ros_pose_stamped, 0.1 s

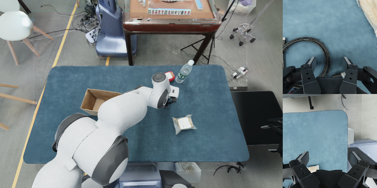R 321 -562 300, -3 0 -100, -100 0 3, 85. L 559 -187 21, -6 -31 -95, -98 19 0, 55. Camera 257 -14 874, 38 2 -92, 6 -100 1
right_pose: {position: {x: 0.3215, y: -0.5621, z: 0.2998}, orientation: {x: 0.706, y: -0.708, z: -0.012, w: 0.012}}
right_gripper: {position: 0.0849}
left_pose: {position: {x: 0.5590, y: -0.1869, z: 0.0209}, orientation: {x: 0.629, y: -0.761, z: 0.102, w: 0.123}}
left_gripper: {position: 0.0551}

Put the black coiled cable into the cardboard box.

right_pose: {position: {x: 0.3214, y: -0.5622, z: 0.2996}, orientation: {x: 0.706, y: -0.708, z: -0.012, w: 0.012}}
left_pose: {position: {x: 0.5607, y: -0.1851, z: 0.0209}, orientation: {x: 0.629, y: -0.761, z: 0.101, w: 0.121}}
left_gripper: {position: 0.0550}
